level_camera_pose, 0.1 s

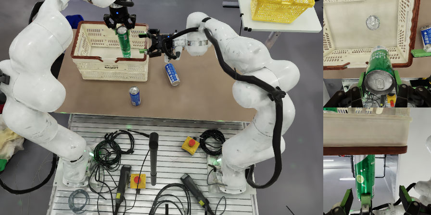R -91 844 746, -100 5 -5, 5 6 -100, 88. L -165 795 767, -1 100 -1, 100 1 0, 54. Camera 1130, 2 90 43, 100 -2 0
R477711436400505495505506400088 L459699442499600499600501500054

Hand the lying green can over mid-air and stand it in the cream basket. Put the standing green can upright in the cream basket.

R480713436401516495508518402088 L457705443500600499600500499014
